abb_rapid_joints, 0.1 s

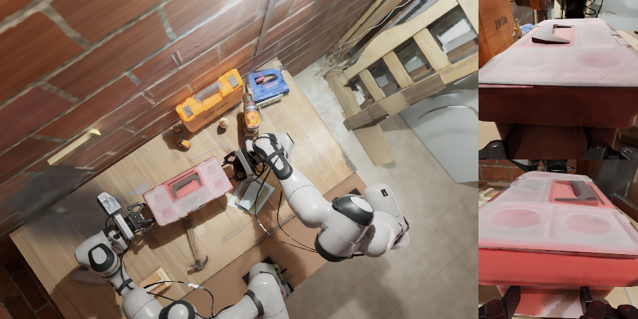R joints 70 39 -50 -126 122 105 -145, 522 119 99, 17 91 -38, 98 -16 6, 66. L joints -110 -79 120 -63 3 83 116, 588 476 107, -5 -92 -39, -100 6 -2, 66. Camera 449 85 1373, 6 -5 -100, -61 -79 0
T_ROB_R: MoveAbsJ [70.3,38.7,-50.0,-126.4,121.8,104.6,-145.1], vmax, fine, tool0;
T_ROB_R: g_MoveTo 65.7;
T_ROB_L: MoveAbsJ [-110.3,-78.8,119.8,-62.9,3.1,83.5,116.1], vmax, fine, tool0;
T_ROB_L: g_MoveTo 65.8;

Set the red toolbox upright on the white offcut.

T_ROB_R: MoveAbsJ [70.7,37.3,-49.7,-125.2,121.9,103.7,-144.3], vmax, fine, tool0;
T_ROB_R: g_MoveTo 65.3;
T_ROB_L: MoveAbsJ [-109.6,-77.8,118.4,-65.3,0.8,82.2,113.6], vmax, fine, tool0;
T_ROB_L: g_MoveTo 65.7;
